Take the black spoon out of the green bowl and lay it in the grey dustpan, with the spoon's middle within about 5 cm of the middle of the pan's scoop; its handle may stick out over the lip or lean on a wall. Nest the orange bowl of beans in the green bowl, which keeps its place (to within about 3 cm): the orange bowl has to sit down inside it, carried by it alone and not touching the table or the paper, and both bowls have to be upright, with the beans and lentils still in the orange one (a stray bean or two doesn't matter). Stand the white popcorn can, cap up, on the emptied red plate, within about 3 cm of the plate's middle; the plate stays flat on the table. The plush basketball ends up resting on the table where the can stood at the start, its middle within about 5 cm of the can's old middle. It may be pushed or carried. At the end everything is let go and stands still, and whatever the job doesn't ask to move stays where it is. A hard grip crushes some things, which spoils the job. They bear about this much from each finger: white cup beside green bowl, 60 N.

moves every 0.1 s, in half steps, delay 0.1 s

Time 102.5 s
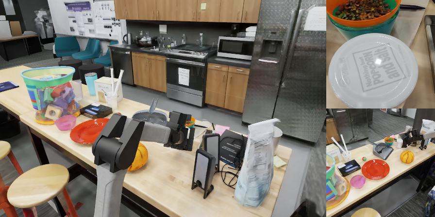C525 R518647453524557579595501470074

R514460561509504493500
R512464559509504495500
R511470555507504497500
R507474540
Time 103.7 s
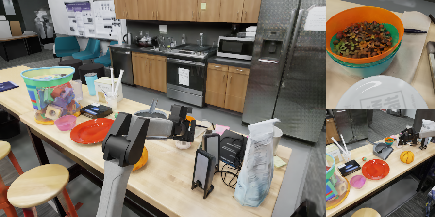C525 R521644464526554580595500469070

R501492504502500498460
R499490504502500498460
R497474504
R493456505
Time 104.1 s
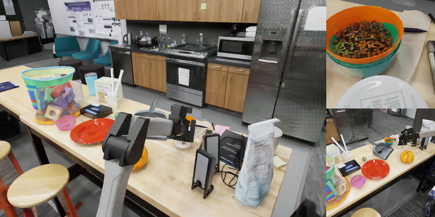C525 R521644465526554580595500469070

R483436507
R472420509
R470418509507500497490
R472414507509500495490
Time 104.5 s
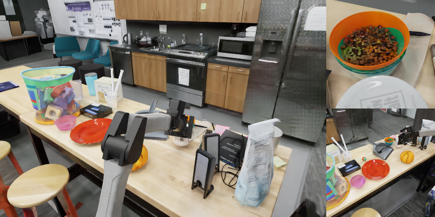C525 R518639466525557579595501469070

R486426500509500495490
R495436495511502496490
R501442492511502496490
R499444492509502495490
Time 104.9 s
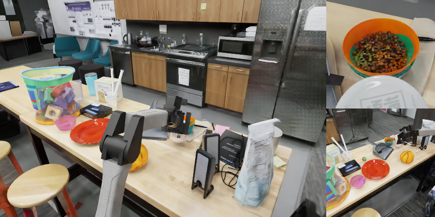C525 R515636468525557578595501470070

R499444492509500495490
R501444492509500495490
R501448494511500496490
R501462496507500497490
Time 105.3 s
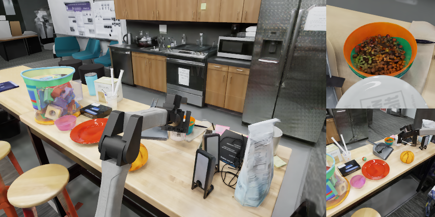C525 R515633467525555579595501469070

R500486498
R502506498
R500516498
R500516498
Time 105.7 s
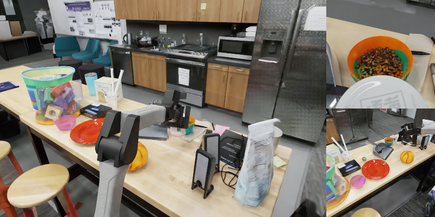C525 R515628467526552581595500469070

R500516498
R502514498
R500514498
R500514500
R500512500
R500512500
R500512500
R500512500
R500512500
R500512500
R500512500
R500512500
R500510500
R476504508498494500490
R451494516500486500490
R405480530500478500490
R366468546500470500490
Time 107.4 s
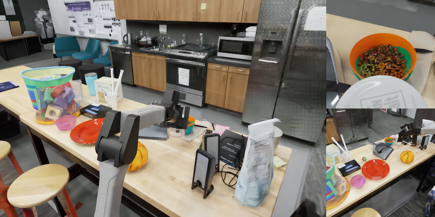C525 R512629468524554581596500471070

R340454555504466501490
R339436563510468500490
R345438562512474500490
R349450561508478499490
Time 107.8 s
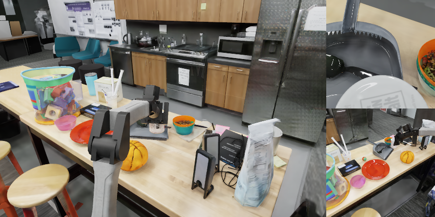C525 R486626475508556583599501489070

R348466559506484501490
R350476557504488501490
R350478555504492501490
R352476556506492501490
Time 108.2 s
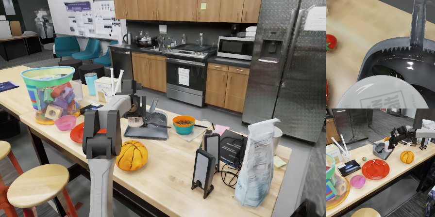C525 R459623485497556583600502502070

R353478550508492501490
R352484545508492501490
R352500531506488503490
R352514523506484503490
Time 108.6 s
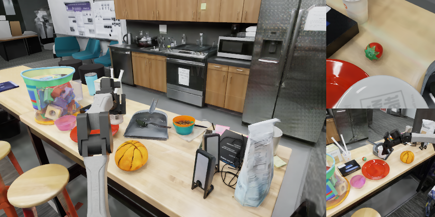C525 R433624492490555583599502511070

R366534501504480503490
R380546489506476503490
R410552490504480503490
R433562488496482499490
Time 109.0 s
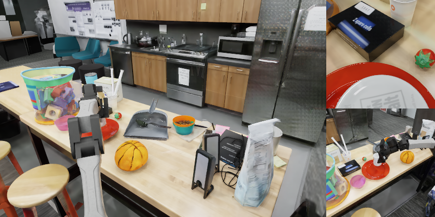C525 R411630494479552583597503522070

R458548507498488500490
R470550519500492500490
R478550519500494500490
R481534515502494500490
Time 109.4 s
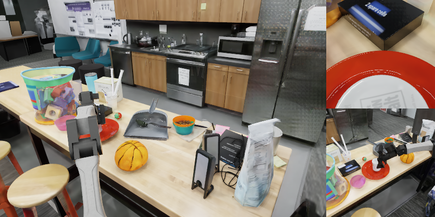C525 R405640494477554581597504525070

R482502509504494501490
R485498504502494500490
R485496504504494501490
R483496503504494501490
R485498504502494500490
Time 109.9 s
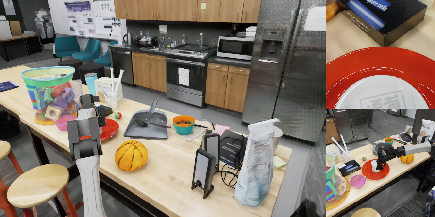C525 R405643496477554581597504525070

R486498502502494500490
R486496502
R488498500
R490496500
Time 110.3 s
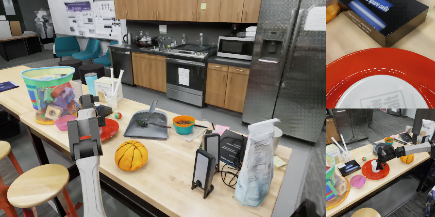C525 R404643496476554581596504527070

R492498501
R496498501
R498498500
hold
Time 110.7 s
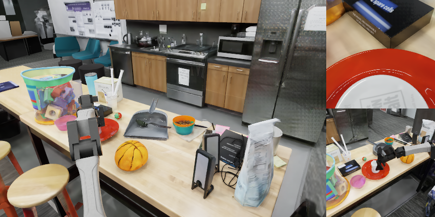C525 R403643496474553581596504528070

hold
R500498500500500500514
R500498500500500500505
R500498500500500500505
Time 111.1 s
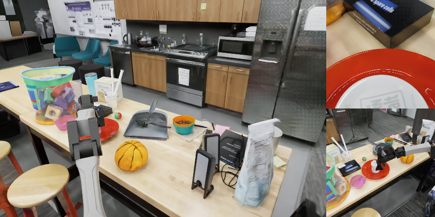C525 R403643496474553581596504528071

hold
hold
R504498501
R504498501
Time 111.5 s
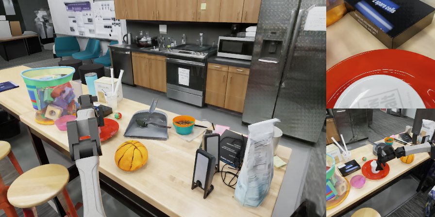C525 R403643496474553581596504529073

R512500480
R520500457
R526500429496504499500
R531476416498506500500
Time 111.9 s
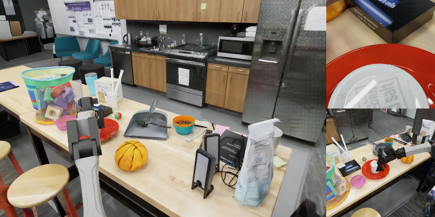C525 R403647493474554580596504529074

R535434405504518503500
R535410394506530503500
R540398373506544503500
R549402360505554505500
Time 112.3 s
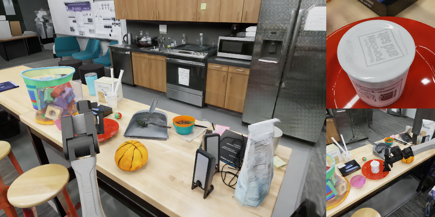C525 R407643478479557580597504523074

R559412350501568504500
R567420349499578504500
R563428369501586504500
R558432386505592505500
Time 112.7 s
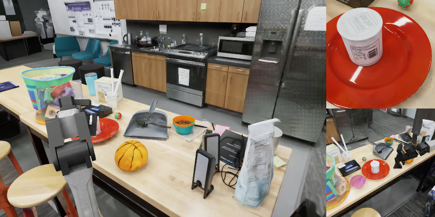C525 R411630453502560580600502496074

R564452414509596506500
R564456438519596507500
R581480453523598508500
R593518457523600508500
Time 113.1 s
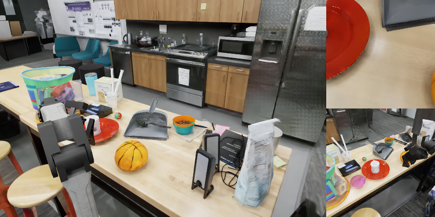C525 R420626435536565566589495456074

R600558461519594505500
R602578463517588505500
R597576466513574504500
R584568470510558502500
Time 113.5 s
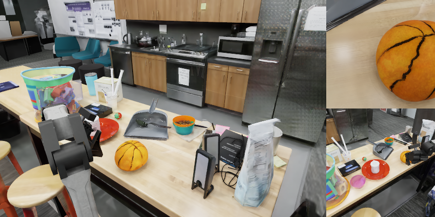C525 R433633427561564546562497422074

R552542481510536500500
R535524484507522497500
R527514486503512496500
R525512486499508494500
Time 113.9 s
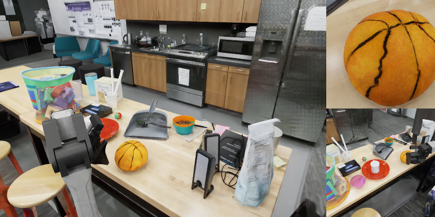C525 R438639425567564538548503412074

R525512484497506493500
R525512484497506493500
R522508490499506494500
R513502494
